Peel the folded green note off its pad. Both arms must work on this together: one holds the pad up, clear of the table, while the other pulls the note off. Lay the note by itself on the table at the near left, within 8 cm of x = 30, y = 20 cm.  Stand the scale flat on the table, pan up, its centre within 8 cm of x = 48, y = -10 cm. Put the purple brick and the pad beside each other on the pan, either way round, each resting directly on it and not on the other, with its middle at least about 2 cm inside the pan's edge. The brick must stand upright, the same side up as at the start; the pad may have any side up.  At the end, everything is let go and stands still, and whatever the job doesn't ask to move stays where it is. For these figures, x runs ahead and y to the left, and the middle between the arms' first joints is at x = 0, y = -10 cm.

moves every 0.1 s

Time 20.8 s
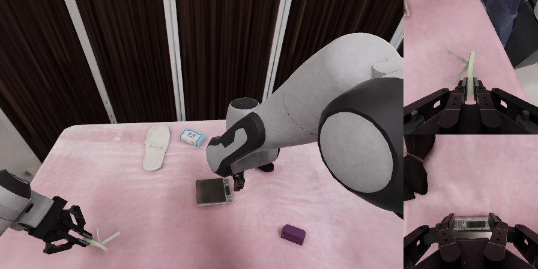C543 R525675375500600500505500400055e553536291 L415665321549587498472514405009e434521261

hold
R488491494500499501490
R477481489499497501490
R454478477498493503491
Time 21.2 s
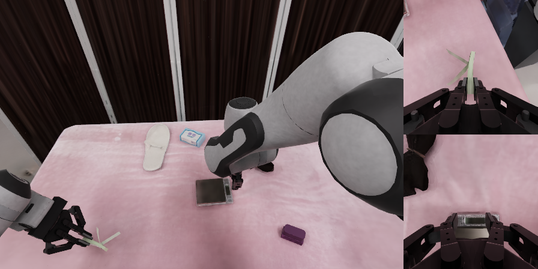C543 R522673374500600501507501400045e553535290 L415666321549587498472513405009e434521261

R436479465497489505500
R425482457496486506500
R421486453496485507500
R421488453495485508500
